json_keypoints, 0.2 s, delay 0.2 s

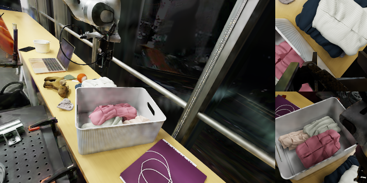R 628 250 238, 0 3 -100, 77 63 2, 72. Camera 292 -411 548, 60 63 -49, 78 -58 21
{"arm": {"points": [627.7, 246.9, 358.4, 592.7, 221.0, 237.5, 663.9, 279.2, 239.4]}}

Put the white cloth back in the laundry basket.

{"arm": {"points": [643.4, 283.1, 350.0, 608.1, 253.1, 230.1, 678.9, 312.4, 230.0]}}
